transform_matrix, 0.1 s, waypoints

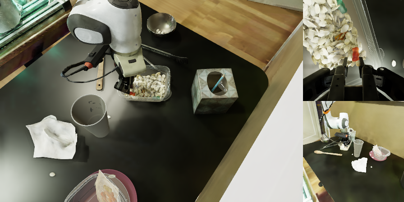R 556 128 51, 2 -10 -99, 29 -95 10, 24. Camera 877 -109 723, -30 34 -89, 75 66 0
matrix: 0.958 0.288 0.018 0.556 0.288 -0.952 -0.101 0.128 -0.012 0.102 -0.995 0.051; gripper: 0.024

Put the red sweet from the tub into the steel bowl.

matrix: 0.958 0.284 0.031 0.565 0.285 -0.951 -0.115 0.128 -0.003 0.119 -0.993 0.041; gripper: 0.023
